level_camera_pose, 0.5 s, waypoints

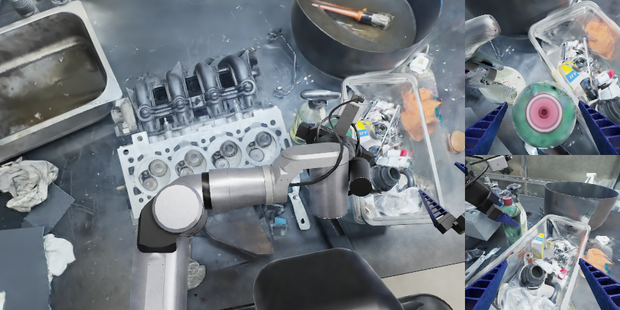R 452 816 206, -54 26 80, 82 -4 57, 103. L 245 863 327, 30 73 61, 90 0 -44, 103. Camera 1034, 0 95 30, 100 0 0
R613704301446526580582496557103 L561716332530573561590500456103

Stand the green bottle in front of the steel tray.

L562716332530573561590500456055
